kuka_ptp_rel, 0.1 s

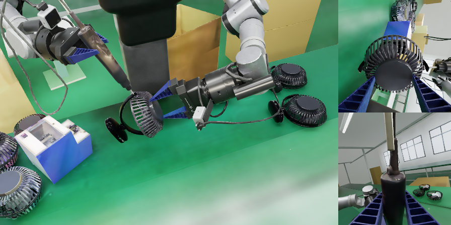R joints 32 -63 -1 -136 -32 -30 -60, 339 -199 395, 77 56 31, 64 -74 -23, 37. L joints -54 23 -34 -55 111 77 91, 364 -82 175, -24 -89 -38, -10 -36 93, 74. Camera 933 -214 700, -70 20 -68, 33 94 -6

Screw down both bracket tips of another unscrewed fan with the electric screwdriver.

R: PTP_REL {A1 0.48, A2 -0.22, A3 -0.91, A4 -0.43, A5 -0.37, A6 0.18, A7 0.32}
R: GRIP(0.0)
L: PTP_REL {A1 -0.05, A2 0.00, A3 -0.04, A4 -0.02, A5 0.18, A6 -0.01, A7 0.02}
L: GRIP(32.6)
